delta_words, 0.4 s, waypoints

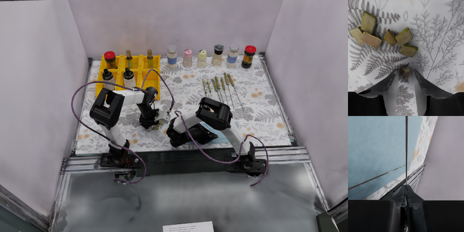R 204 1109 723, 75 43 50, 35 -90 25, 1. L -138 1137 803, 26 97 -5, -17 0 -99, 22. Camera 1155, 0 79 61, 100 0 0

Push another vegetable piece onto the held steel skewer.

R right 0 tipaway 0 close 1 L down 2 tipaway 0 open 1
